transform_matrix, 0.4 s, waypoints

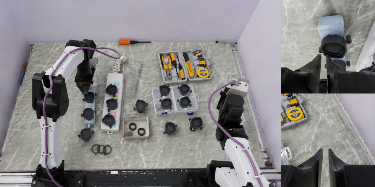R 305 -380 164, 88 -37 -29, -37 -93 7, 10. L 389 229 71, -3 7 -100, -12 -99 -7, 9. Camera -160 -4 976, 51 -2 -86, -1 -100 1
right matrix: 0.291 -0.370 0.882 0.305 -0.046 -0.927 -0.373 -0.380 0.955 0.068 -0.287 0.164; gripper: 0.010
left matrix: 0.992 -0.123 -0.031 0.389 -0.120 -0.990 0.074 0.229 -0.040 -0.069 -0.997 0.071; gripper: 0.009

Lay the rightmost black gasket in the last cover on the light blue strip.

right matrix: 0.291 -0.369 0.882 0.304 -0.048 -0.927 -0.372 -0.380 0.955 0.066 -0.288 0.164
left matrix: 0.985 -0.170 -0.021 0.229 -0.169 -0.985 0.043 0.168 -0.028 -0.039 -0.999 0.092; gripper: 0.010
